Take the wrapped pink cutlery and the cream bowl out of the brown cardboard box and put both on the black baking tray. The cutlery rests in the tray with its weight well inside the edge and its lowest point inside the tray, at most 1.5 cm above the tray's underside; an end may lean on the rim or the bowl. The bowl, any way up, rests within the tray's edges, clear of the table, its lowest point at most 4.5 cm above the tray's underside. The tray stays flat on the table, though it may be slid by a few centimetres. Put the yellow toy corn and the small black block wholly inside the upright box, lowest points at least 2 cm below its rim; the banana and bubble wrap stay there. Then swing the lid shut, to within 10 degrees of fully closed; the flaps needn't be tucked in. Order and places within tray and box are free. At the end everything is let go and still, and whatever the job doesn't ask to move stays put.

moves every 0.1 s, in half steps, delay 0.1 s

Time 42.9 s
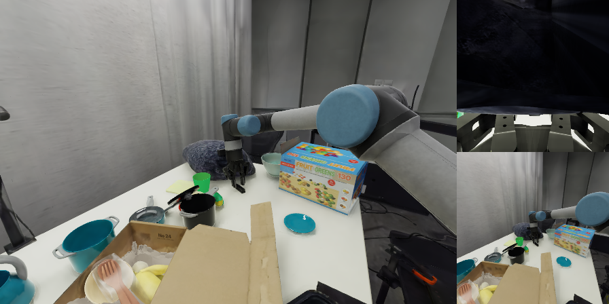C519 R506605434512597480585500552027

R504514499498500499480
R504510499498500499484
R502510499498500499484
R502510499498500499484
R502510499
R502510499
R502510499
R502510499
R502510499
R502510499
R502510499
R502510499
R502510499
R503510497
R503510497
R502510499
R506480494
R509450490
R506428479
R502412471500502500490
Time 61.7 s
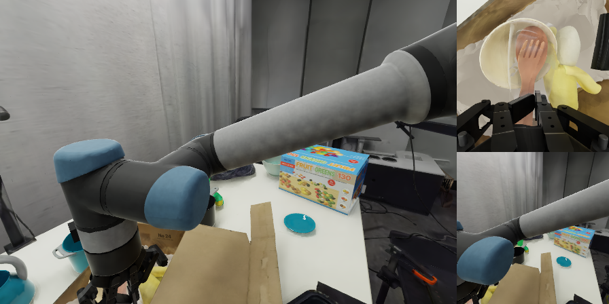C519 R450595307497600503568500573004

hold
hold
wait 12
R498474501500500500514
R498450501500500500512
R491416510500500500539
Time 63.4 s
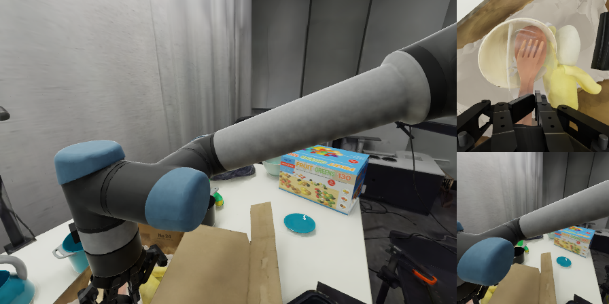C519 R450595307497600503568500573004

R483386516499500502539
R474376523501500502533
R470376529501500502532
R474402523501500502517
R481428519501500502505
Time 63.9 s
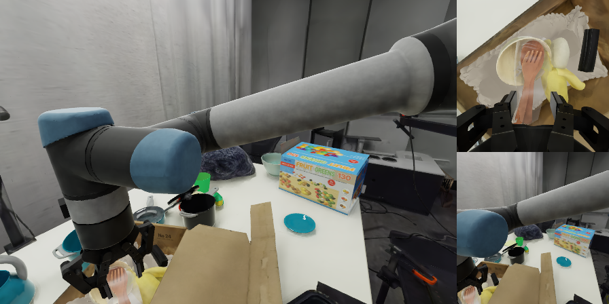C519 R448582309498600502568500573045

R488454513
R493472508
R496482507
R496488505
R497490503
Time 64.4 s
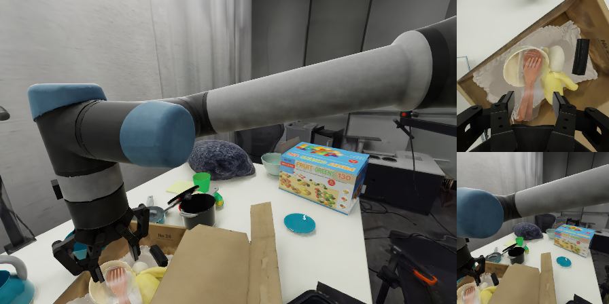C519 R446576310498600503568500573048

R499492504
R499496502
hold
hold
hold
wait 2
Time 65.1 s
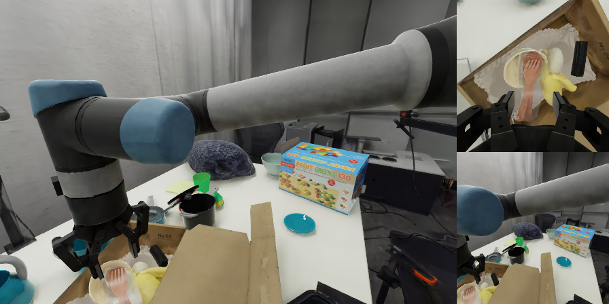C519 R446575311497600503568500573048

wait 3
R496512505499504516500
R492524512498508535500
R486534517497512551500
R485540521495516563500
R484544518497514551500
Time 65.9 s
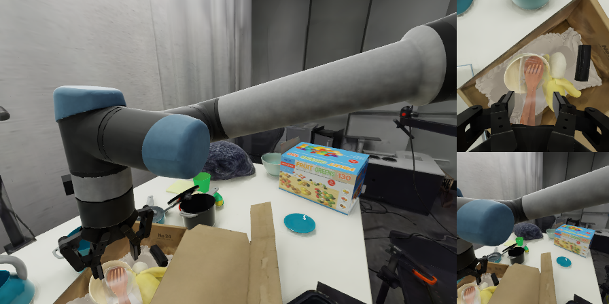C519 R445578312485599503570508571048

R485548514497510537500
R489536509497506522500
R492526506498502512500
R495516503
R498512501
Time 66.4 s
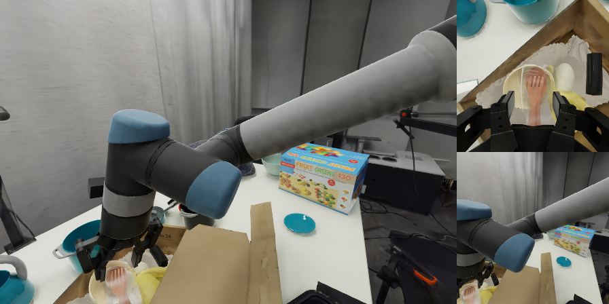C519 R443583314467594503570522568048

R499512502
R499510502
R500510500
R500508500
R500506500
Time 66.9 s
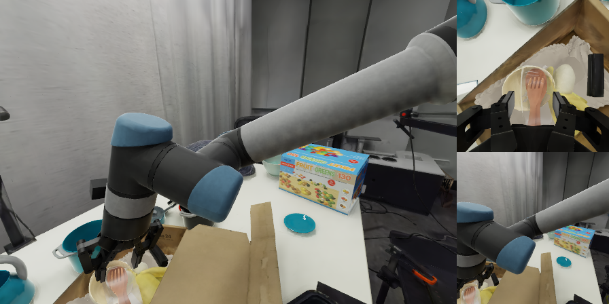C519 R442584314466594502570524568048

hold
hold
hold
hold
hold
R514498494500486487460
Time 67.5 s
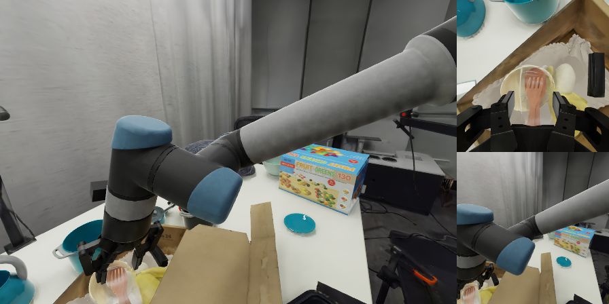C519 R442585314466594502570523568048

R529498488497472474460
R543500484495456461460
R550502480494444450460
R548510481493448454467
R541518483495456461482
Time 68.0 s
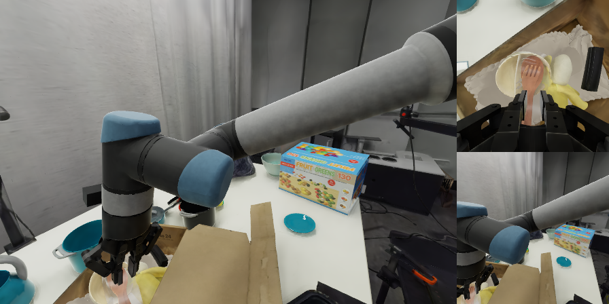C519 R447585313481598497561515578013

R529530488496470474492
R517540491498482485493
R509548492498490493500
R504552495
R502542494
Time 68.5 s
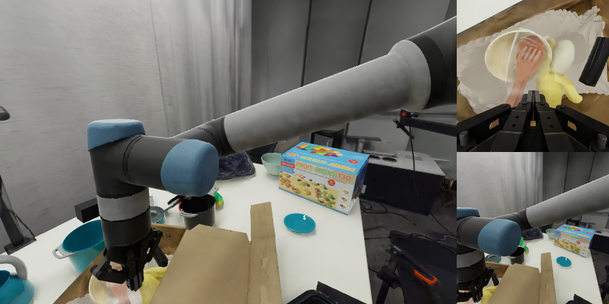C519 R451590311495600493550509586001

R499530496
R496518493
R493510489
R490506486
R486502485
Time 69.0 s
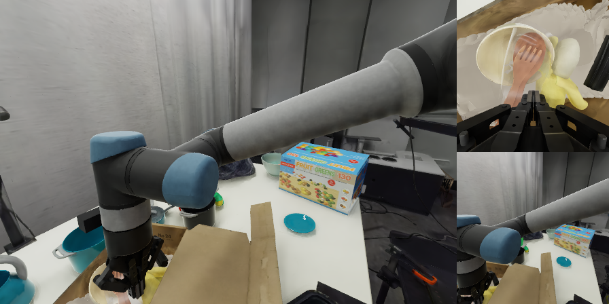C519 R451594311495600492549509586001

R487500488
R489498488
R492498491
R495498494
R497498495
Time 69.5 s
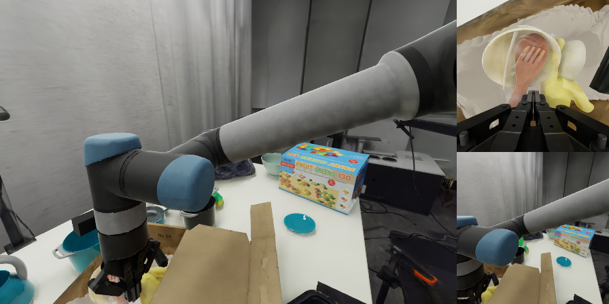C519 R450595310495600492549509587001

R497498495
R497498495
R499500498
R499500498
hold
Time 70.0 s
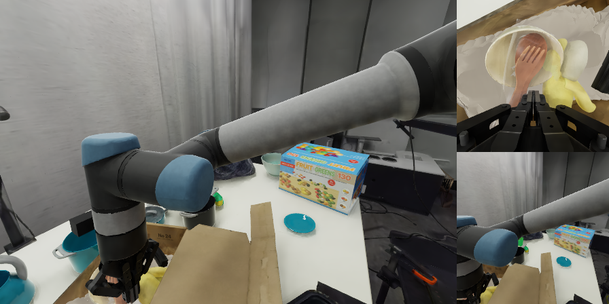C519 R449594309495600492549509587001

hold
hold
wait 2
R501480502
R501458502
R496450507501506504514
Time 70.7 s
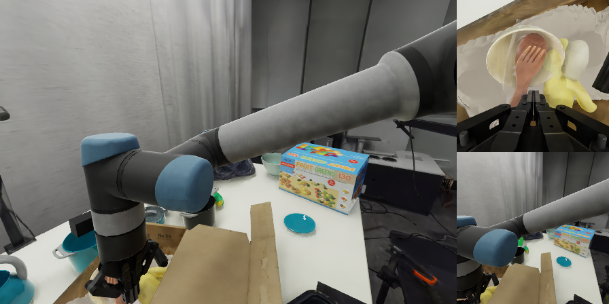C519 R449594309495600492549509587001

R488442511500512513507
R473448521501528530529
R458456529503542545529
R453466532504546549530
R453472532503548551535
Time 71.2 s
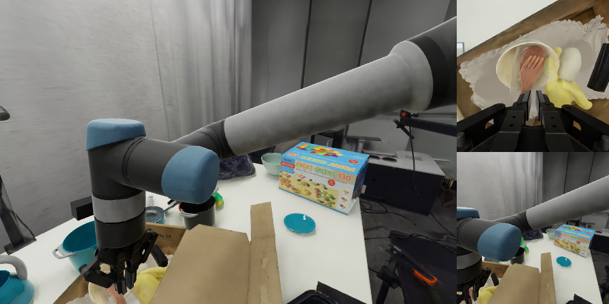C519 R447588310488599493554512583009

R467478525501536538520
R480482517501524525513
R490486512500514515500
R498490508500506506500
R500492506
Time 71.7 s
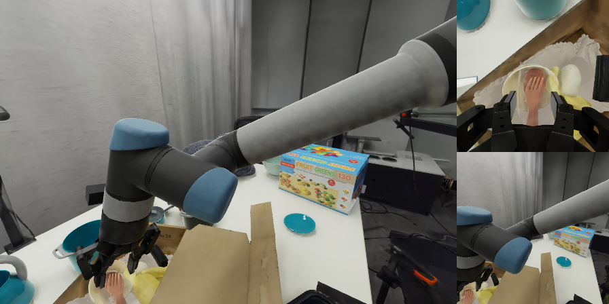C519 R441586313467594499566524571044

R503492505
R503492505
R501494502
R502496501
hold
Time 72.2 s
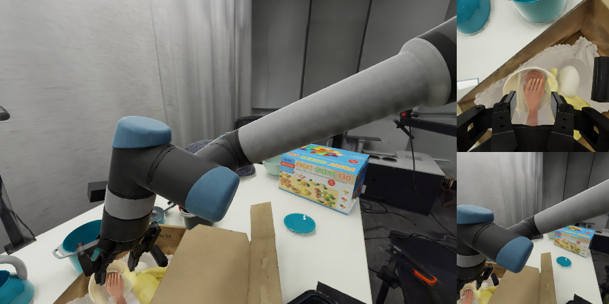C519 R441585314466594499566525571044

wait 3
R498504499
R498506499
R496508499500502500500
R496510499
R494510498
R494512498
R494512498
R494512498500502500500
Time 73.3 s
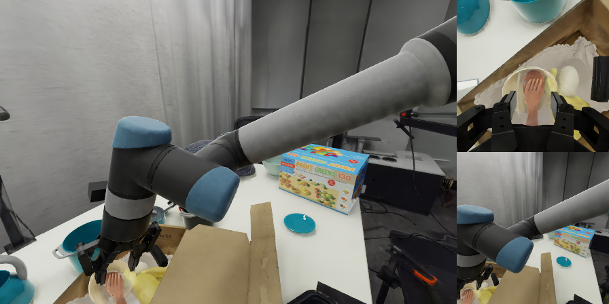C519 R441585314466594499567525570044

R492512498
R492512498
R492512498500504500500
R492514498
R492512498
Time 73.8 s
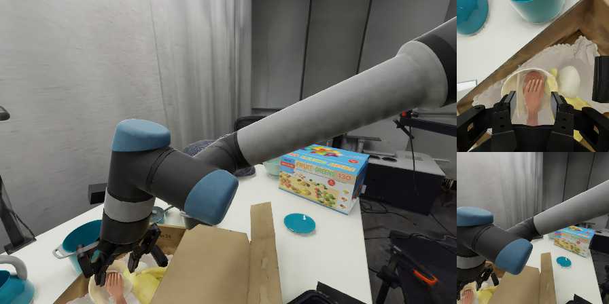C519 R441586314466594500568525569044

R493512496
R493512496
R493512496
R492512498500502500500
R492512498
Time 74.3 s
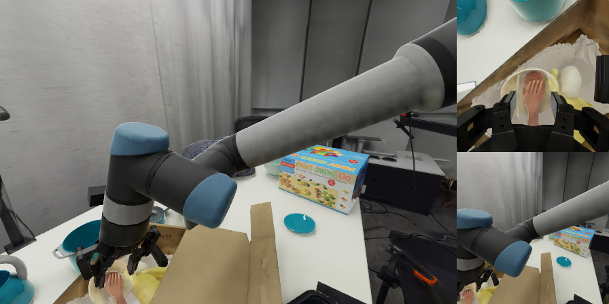C519 R440587314466594500568525569044

R492512498
R492512498500504500500
R492514498
R494512498
R494512498
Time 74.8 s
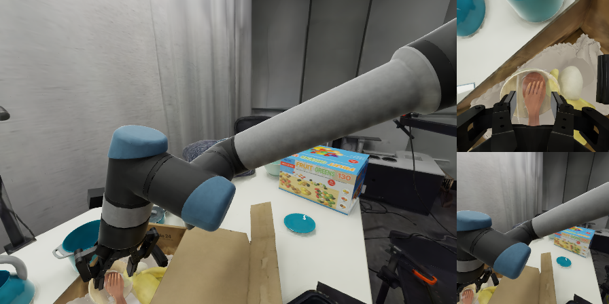C519 R440589314466594500569525568044

R494512498
R492512498
R492514498
R492514498
R492514498
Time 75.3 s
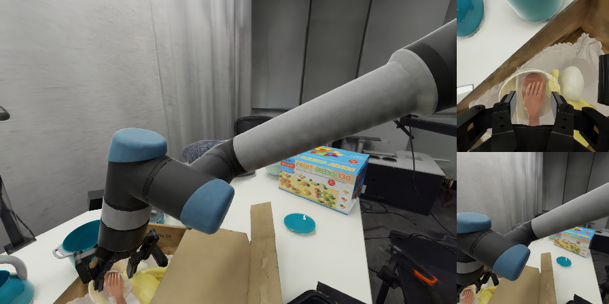C519 R439590314466594501570525567044

R494512498
R494510498
R494510498
R494510498
R494512498
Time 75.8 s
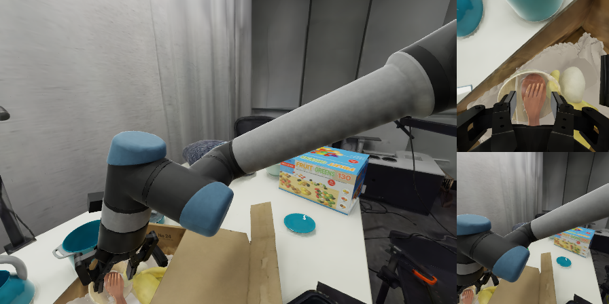C519 R439591314466594501570525567044

R494512498
R494512498
R496510499
R496510499
R498508499
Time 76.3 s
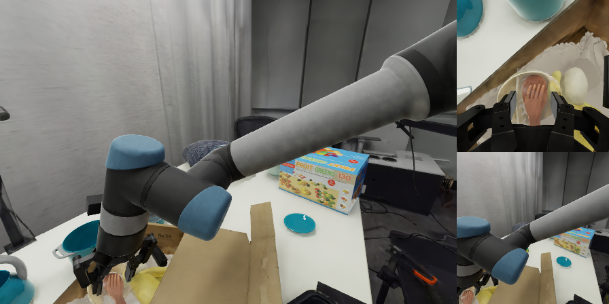C519 R438592314466594501570525567044

R499508498
R501506498
R501504498
R501504498
R501504498
R501504498
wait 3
R502502501500500500493
R502502501500500500493
R502502501500500500493
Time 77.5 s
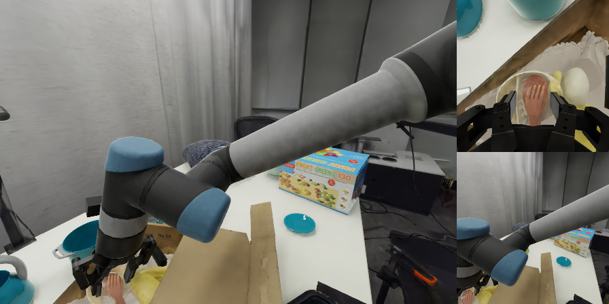C519 R438593314466594501570525567044

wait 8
R500500500
R498502499
R498504499
R498504499
R498506501
R498506501
R498506499
R498506499500500500463
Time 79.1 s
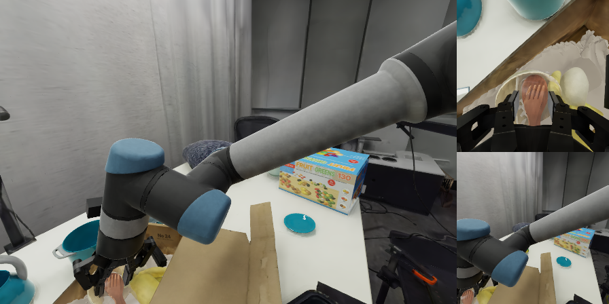C519 R438593314466594501570525567037

R498504499500500500463
R498504499498500499463
R498504499
R500504500500500500473
R499504502500500500474
